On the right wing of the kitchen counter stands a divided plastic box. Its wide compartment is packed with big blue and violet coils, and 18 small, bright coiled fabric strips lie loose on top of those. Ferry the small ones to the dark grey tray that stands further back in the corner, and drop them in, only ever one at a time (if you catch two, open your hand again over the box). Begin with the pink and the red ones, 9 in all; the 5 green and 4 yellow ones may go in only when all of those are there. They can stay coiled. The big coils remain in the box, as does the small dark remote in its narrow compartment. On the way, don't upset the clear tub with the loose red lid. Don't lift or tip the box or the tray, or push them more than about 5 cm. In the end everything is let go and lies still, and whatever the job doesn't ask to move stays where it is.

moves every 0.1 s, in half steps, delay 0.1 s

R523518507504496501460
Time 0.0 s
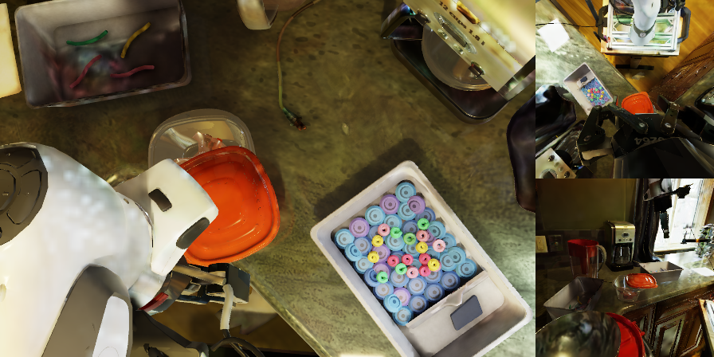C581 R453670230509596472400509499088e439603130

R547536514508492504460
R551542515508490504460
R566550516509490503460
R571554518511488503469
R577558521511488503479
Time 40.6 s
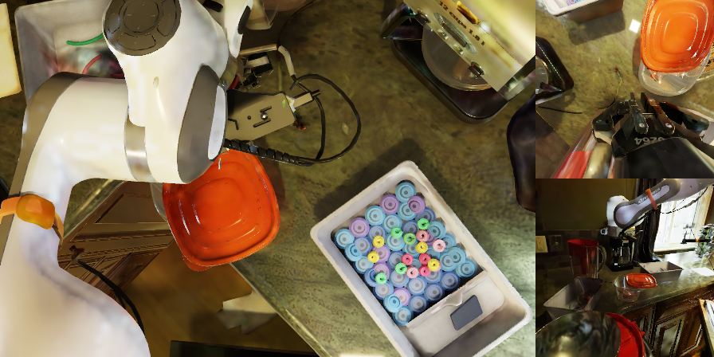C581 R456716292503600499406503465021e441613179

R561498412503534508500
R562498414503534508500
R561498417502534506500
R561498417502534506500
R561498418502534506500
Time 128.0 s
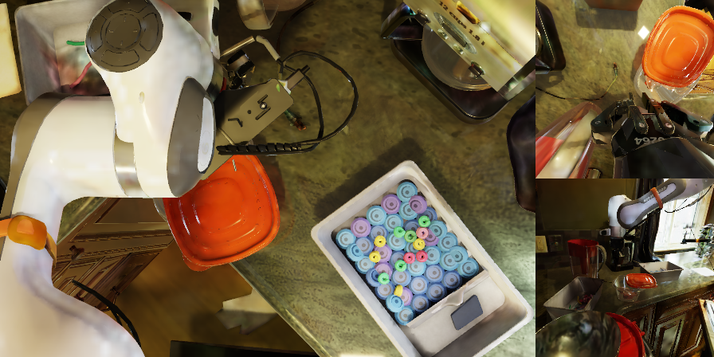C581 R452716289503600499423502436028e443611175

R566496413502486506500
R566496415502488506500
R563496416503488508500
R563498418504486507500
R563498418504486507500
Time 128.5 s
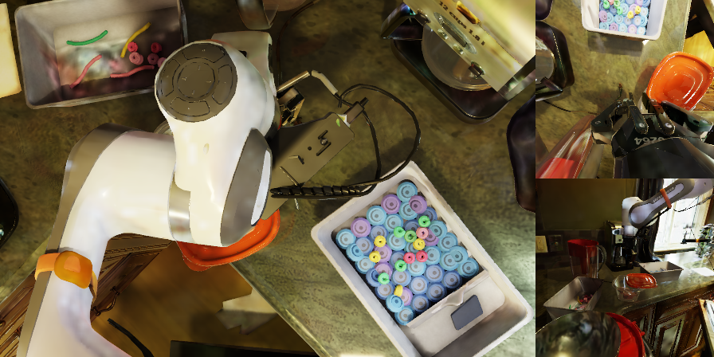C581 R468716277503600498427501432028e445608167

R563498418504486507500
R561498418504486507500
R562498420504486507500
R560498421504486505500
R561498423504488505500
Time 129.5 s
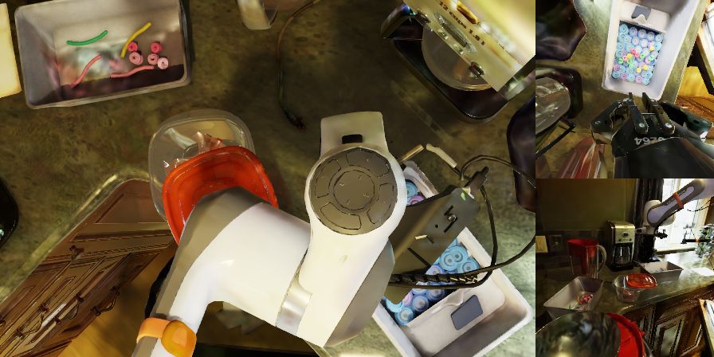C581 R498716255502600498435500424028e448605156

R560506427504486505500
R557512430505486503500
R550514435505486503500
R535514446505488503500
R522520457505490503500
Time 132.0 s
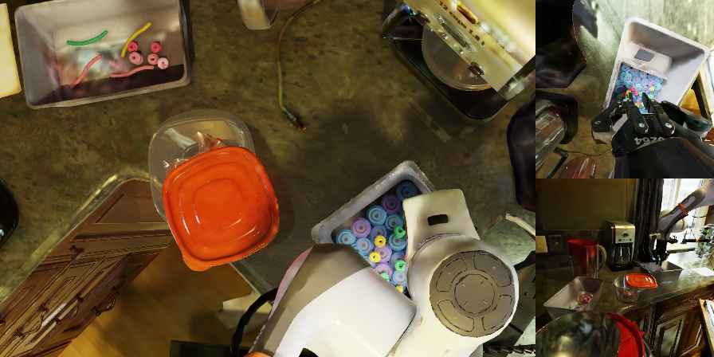C581 R519726237500600499443500418028e452605154

R499496498
hold
hold
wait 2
R500530500
R502560499
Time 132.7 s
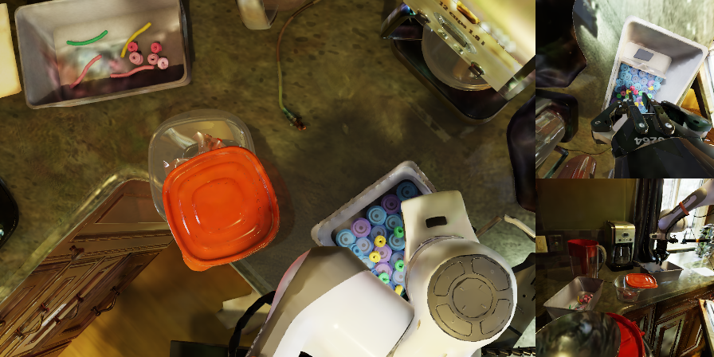C581 R518725236500600500443500418028e452605154

R503578501
R506590504
R510592505
R511574507
R508558506
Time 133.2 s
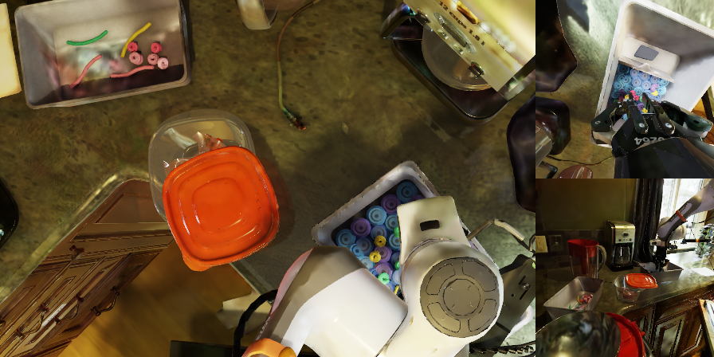C581 R518737235500600500443500418028e454606158

R506534506
R506520506
R506510506
R506508506
R506508506
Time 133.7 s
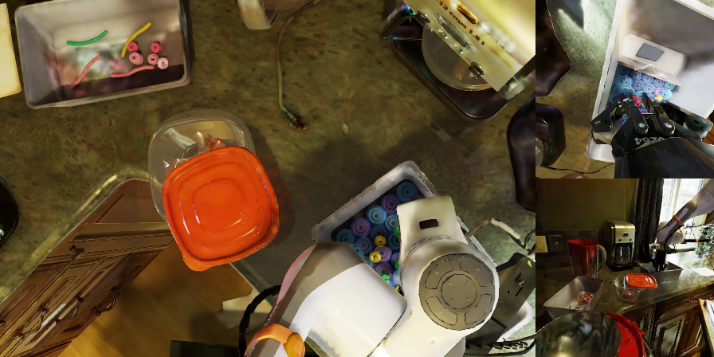C581 R518742235500600500443500418028e455608162

R506508506
R506508504
R506506504
R504510505
R504516505
R504512505
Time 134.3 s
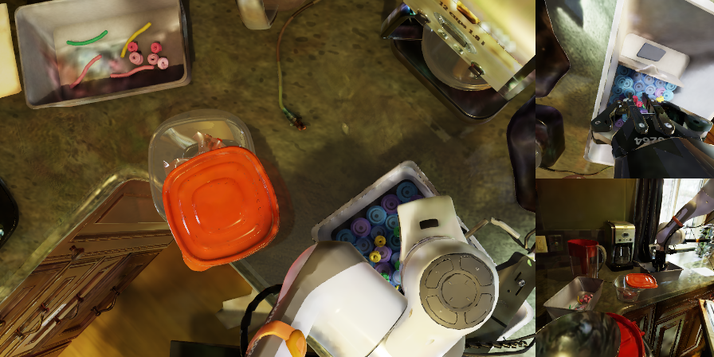C581 R518743236500600500443500418028e456608163

R504508505
R503508503500500500472
R503508503500500500472
R503508501498500501475
R499508498498500501485
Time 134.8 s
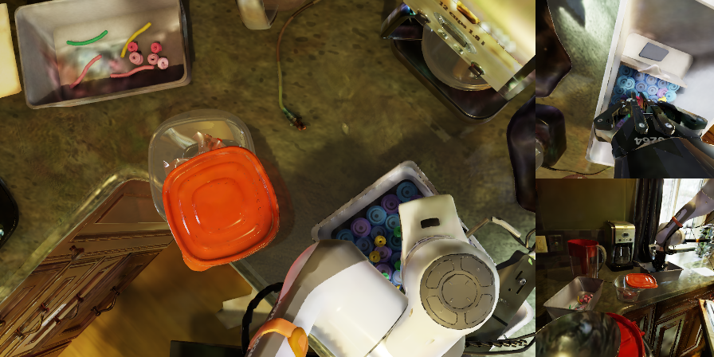C581 R519744236501600501443501418014e456608163

R499508498498500501487
R499508498498500501487
R499508498498500501487
R499508498
R499508498
R499508498
R499508498
R499468498
R497428499
R485394507
R472364516
R449356530
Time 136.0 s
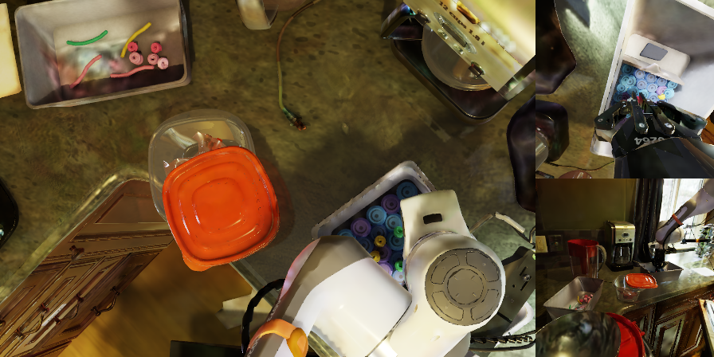C581 R519738238500600501444500417013e455608162

R431362540
R443400525
R463436508497504497490
R486464490495506497490
R496476482495506497490
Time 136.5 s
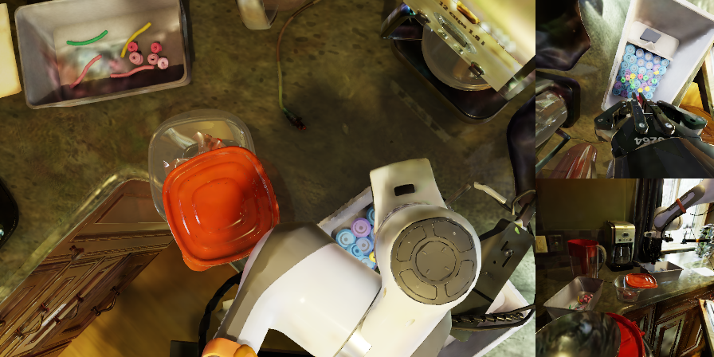C581 R510722246499600502445501417013e450605154

R499478484495506497490
R499478484495506497490
R500478487
R497480492
R497486497
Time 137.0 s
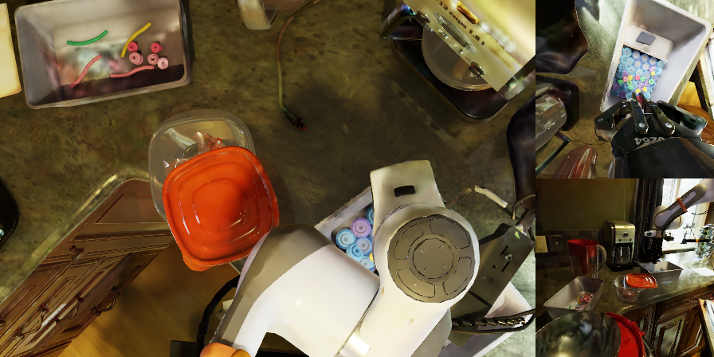C581 R510720244500600500443500418013e450605153

R497494499
hold
R500506500
R500506500
R500506500
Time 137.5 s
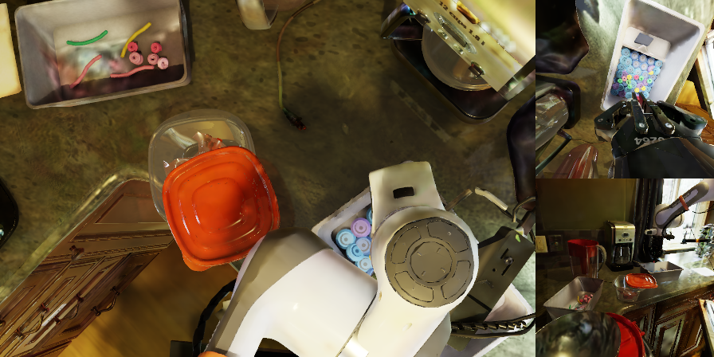C581 R510718244500600500442500418013e449604152

R500506500
R500506500
R500506500
R500506500
R500504500
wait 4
R477490518
R454482534
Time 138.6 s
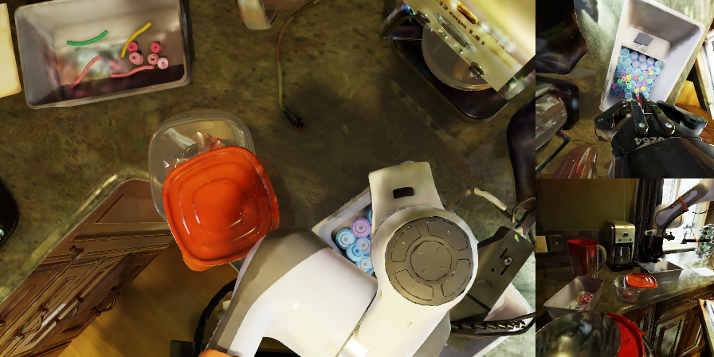C581 R510719243500600499442499418013e449604152

R441476543
R429474551
R423476553
R420478552
R420482552
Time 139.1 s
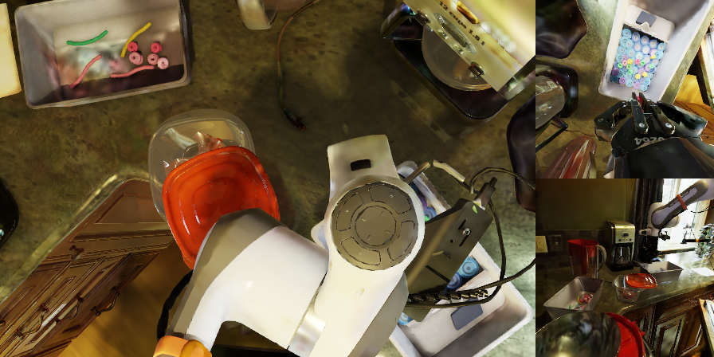C581 R498718252500600500443500418013e448604153

R421484554
R422488556
R422490558
R423494559
R423496561
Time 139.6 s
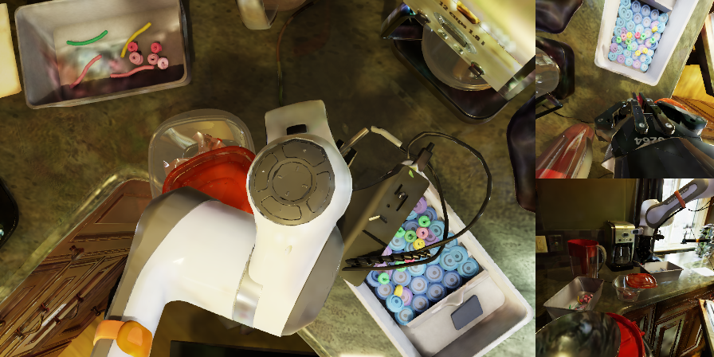C581 R482716261501600501443501418013e446605155

R422498562
R422498562
R420498563
R420496565
R420496565
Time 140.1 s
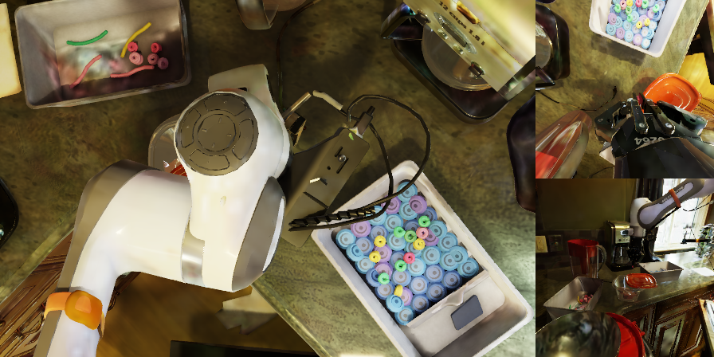C581 R467716271501600501443502418013e444606161

R420496565
R421496566
R421498566
R421498566
R421498566
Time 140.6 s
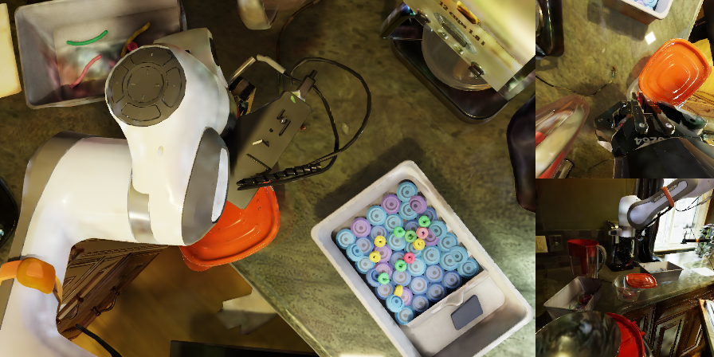C581 R453716280501600501443501418013e443608167

R421498566
R423498566
R423498568
R423498568
R422498568
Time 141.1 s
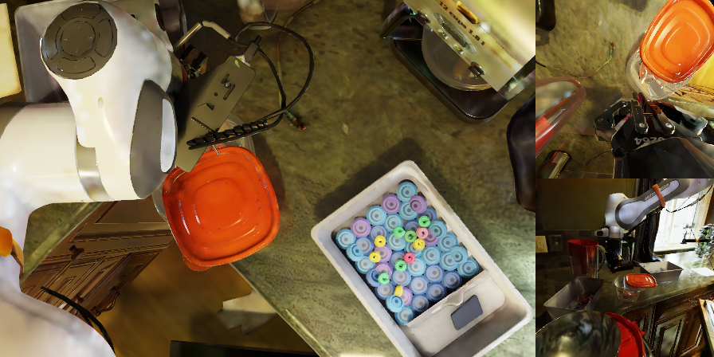C581 R436716292500600501443501418013e440612176

R422498568
R422498568
R422498570
R422504570
R420510571
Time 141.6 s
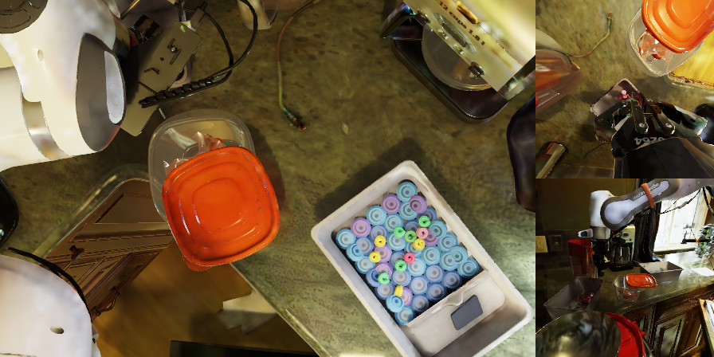C581 R421716302500600501443501418013e436618186

R422514570
R427532566
R434548562
R443558557
R462546544
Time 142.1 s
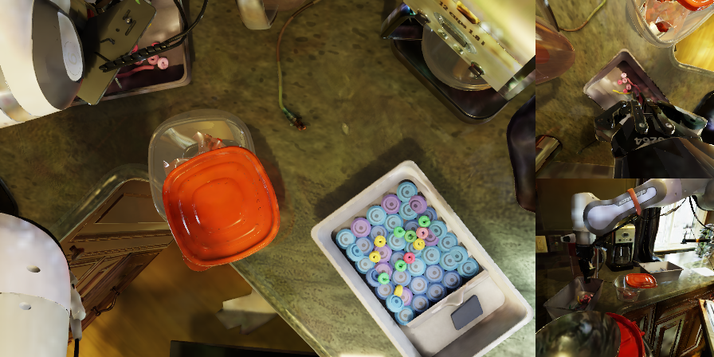C581 R407721311500600501443501418013e432626195

R475544534
R487540525
R491538522
R492534520
R491530522
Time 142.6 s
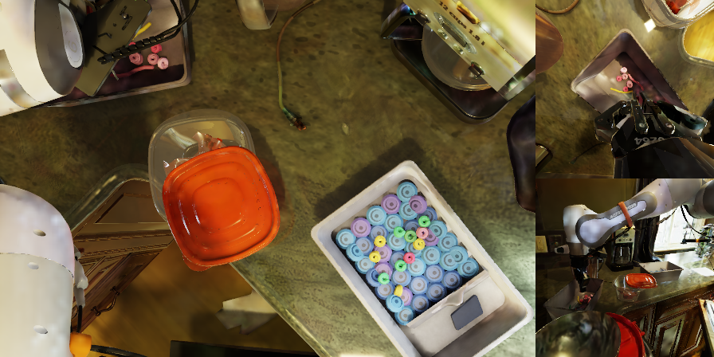C581 R403730314501600498443499418013e430633201

R491524522
R491520522
R491516522
R490516520505502503523
R490516520505502503523
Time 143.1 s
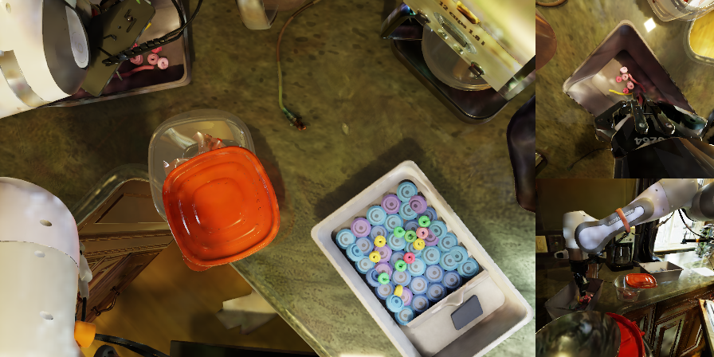C581 R403735315501600498443499418013e429635203

R492516520504502501522
R493512517503500501514
R493508517503500501505
R493502517
R495500516
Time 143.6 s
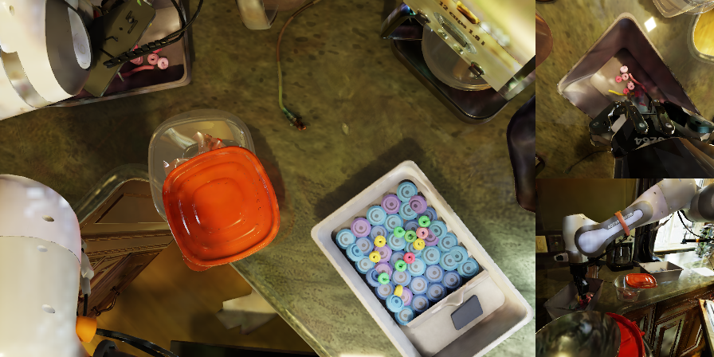C581 R402737315501600498443499418036e429636204

R495498516
R495500516
R494500515
R497502511
R498502507
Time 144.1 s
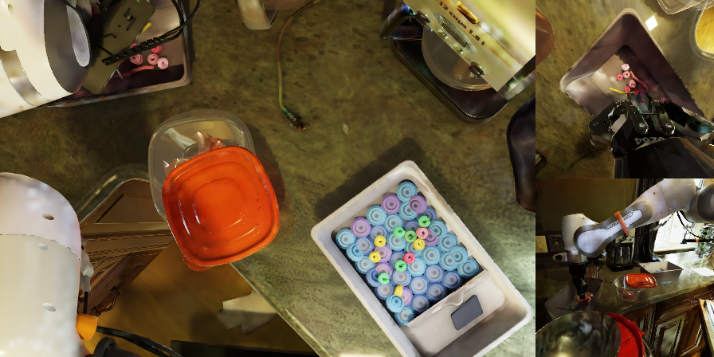C581 R402737316501600499443500418036e429637204

hold
hold
hold
hold
hold
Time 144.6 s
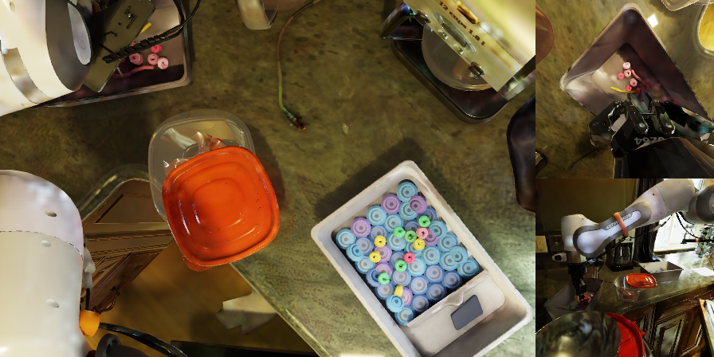C581 R401738317500600500443500418036e429637205

hold
R506458494500500500490
R511418490500500500490
R533386472500514500493
R553368451497528499500
R571392430496534499500
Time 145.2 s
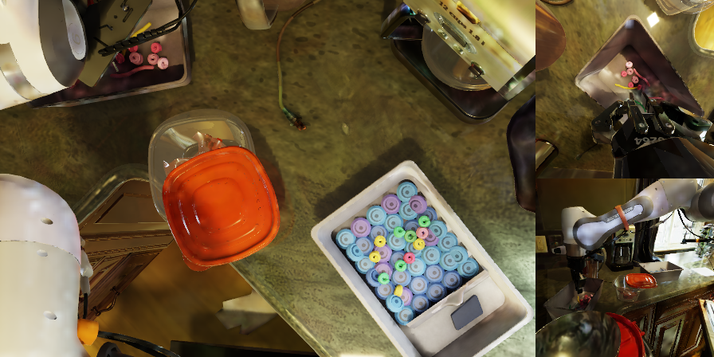C581 R403729319500600502440502420025e430635203

R578426413494536500500
R582460403492536501500
R582484397491536503500
R580494398493536504500
R578496400495536504500
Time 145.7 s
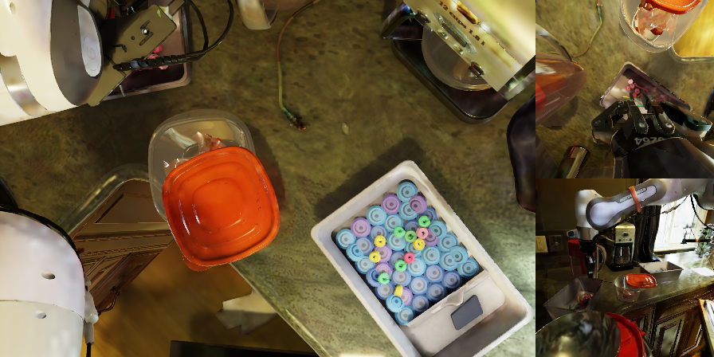C581 R418716311502600501424502435025e435624193

R577496403499536504500
R576496405499536504500
R576494405499536504500
R576494405500538506500
R574494406502538506500
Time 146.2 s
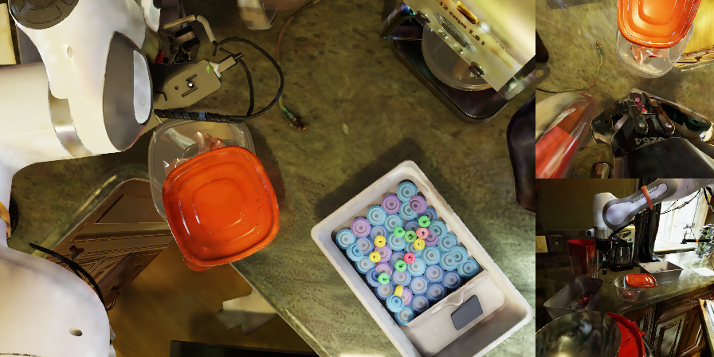C581 R434716299503600500412502453025e439616184

R573496408502538506500
R573496408502536506500
R571496409500536506500
R571496409502538506500
R570496411502538506500
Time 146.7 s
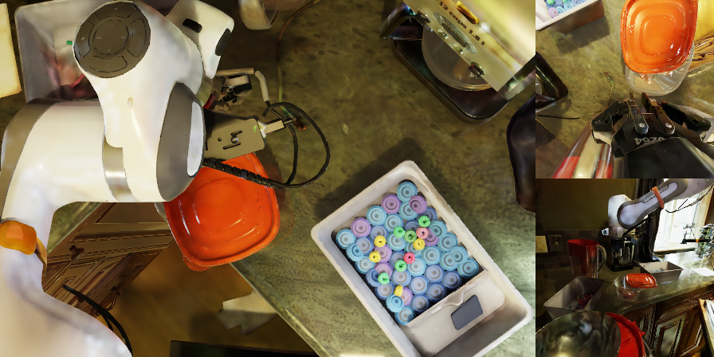C581 R449716288503600499403503474025e442611174

R570496411502538506500
R568496412502536506500
R568496412503536508500
R566498415503538508500
R566498415503538508500
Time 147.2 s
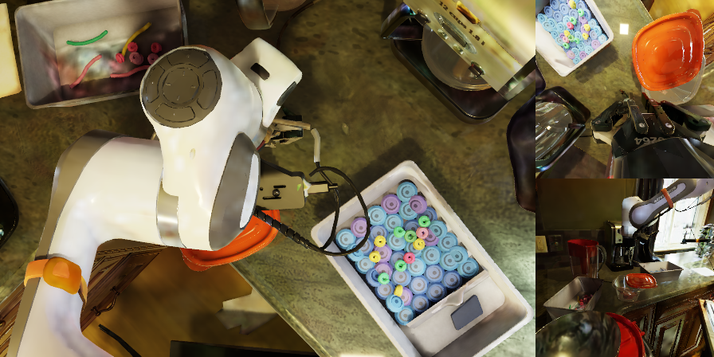C581 R465716277503600499400503496025e444608166

R565498415504538505500
R563498418504536505500
R563498418504536505500
R563498418504536505500
R565498417504536505500
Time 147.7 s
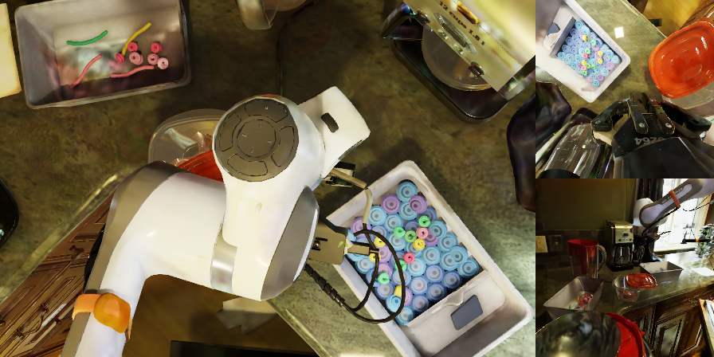C581 R480716266502600499402503519025e446605159

R565500417504536505500
R566500419503536503500
R564500420503536503500
R564500420503536503500
R565506422501536504500
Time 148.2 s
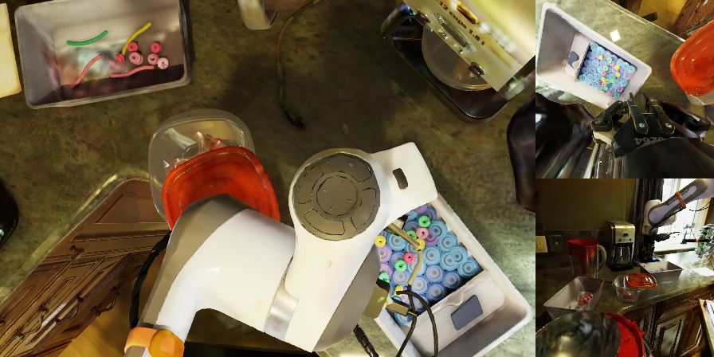C581 R496716254501600499409502541025e448604154

R563512422501536504500
R556516429503532501500
R539514441503526501500
R524520452503516501500
R514524460503508501500
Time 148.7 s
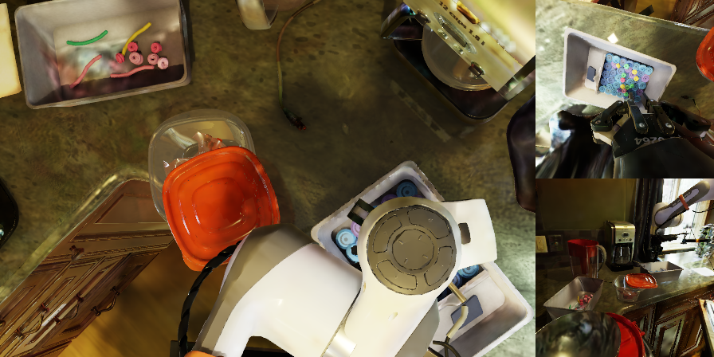C581 R509717244501600499419501558025e449604151

R509528463
R508530466
R506528468
R508526472
R508524474
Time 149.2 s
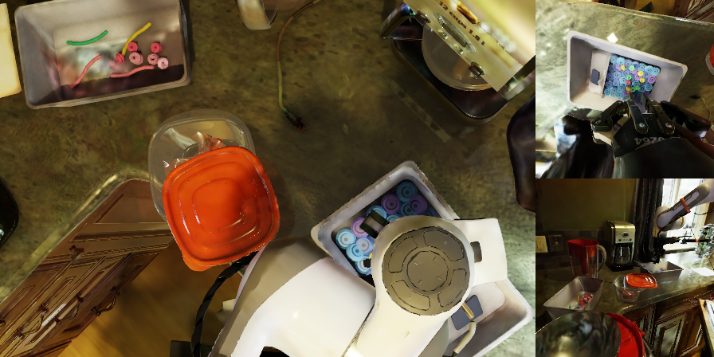C581 R512721241502600500421501561025e450604151

R508524474
R508524474
R505522477
R501518478
R498514482
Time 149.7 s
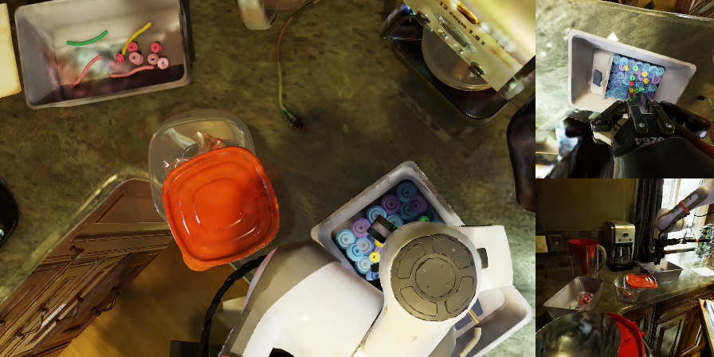C581 R514724240502600500421502562025e450604152

R496510482
R496508482
R496508482
R497506484
R494504489
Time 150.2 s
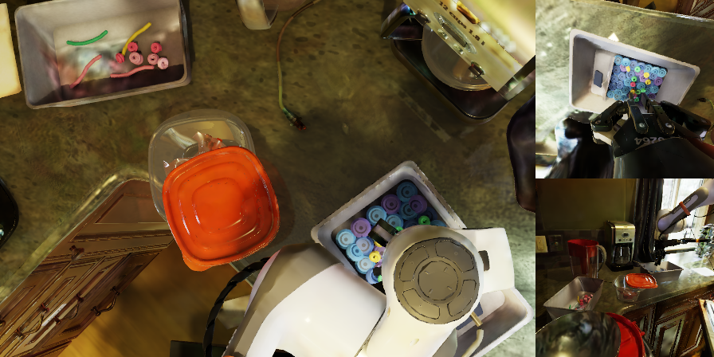C581 R514725238502600499421502561025e451604152

R492498496
R492496501
R492494503
R494494502
R494496502
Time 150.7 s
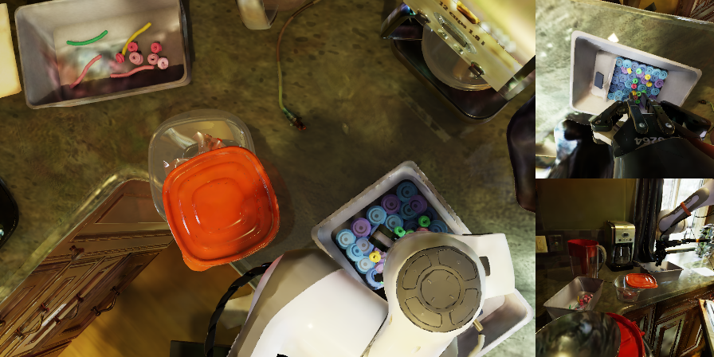C581 R514725237501600500420501560025e450604151

R496500501
hold
hold
hold
hold
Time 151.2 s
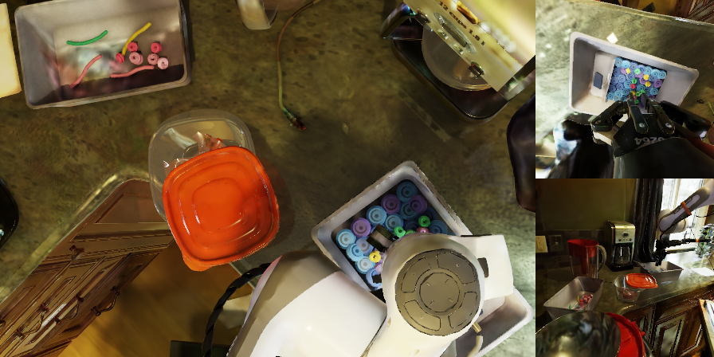C581 R513725237500600500420500560025e450604151

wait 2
R503528501
R501552504
R504568505
R504564505
R506558504
R506548504
R506540504
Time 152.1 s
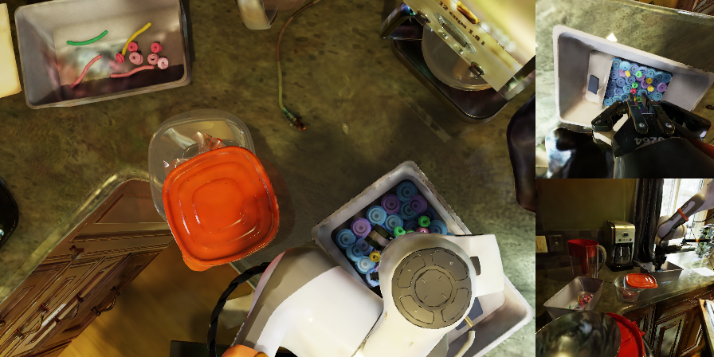C581 R513734237500600500420500560025e452605156

R506536504
R506530504
R505528503
R503526503
R503526503
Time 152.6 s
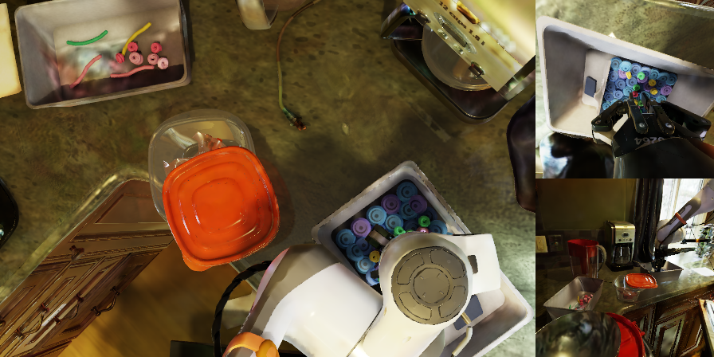C581 R513739237500600500420500560025e453606159

R503522503
R503520503
R504516505
R504512505
R504510505
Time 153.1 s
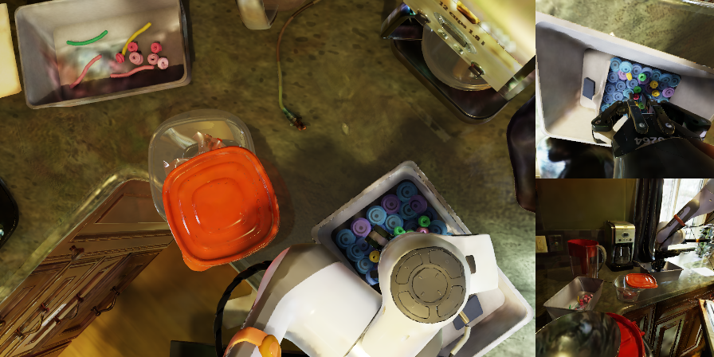C581 R513742237500600500420500560025e453607161

R504508505
R504508505
R503508503
R503506503
R503504503
hold
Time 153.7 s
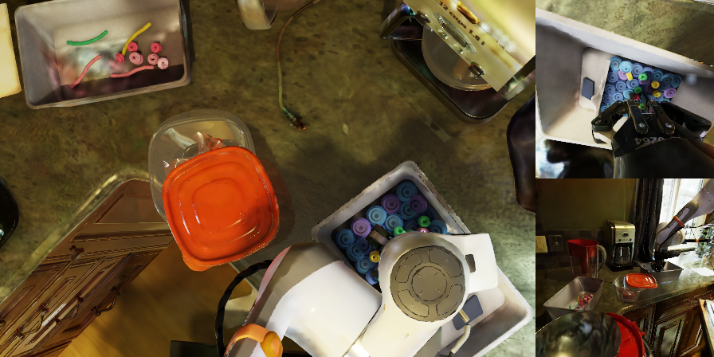C581 R513743237501600500420500560025e454607162

R501498504
R501496504
R501496504
hold
hold
hold
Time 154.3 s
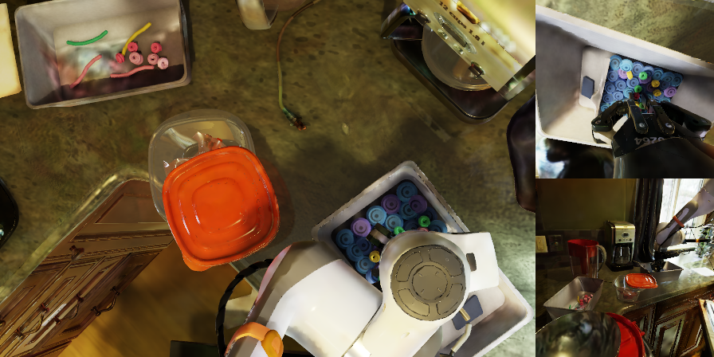C581 R513743238501600500420500560025e454607162

hold
R499508498
R499516498
R500514500
R500510500
R503508501500500500474
R503508501500500500474
